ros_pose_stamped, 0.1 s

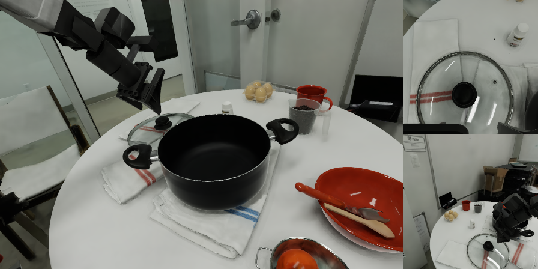R 543 141 126, 60 15 -78, 23 -97 -1, 74. Camera 332 -357 356, 52 66 -54, 73 -67 -11
pose: {position: {x: 0.5429, y: 0.1415, z: 0.1263}, orientation: {x: -0.939, y: -0.108, z: -0.325, w: 0.041}}
gripper: {position: 0.0740}

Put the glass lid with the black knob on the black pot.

pose: {position: {x: 0.5434, y: 0.1544, z: 0.1067}, orientation: {x: -0.937, y: -0.129, z: -0.322, w: 0.045}}
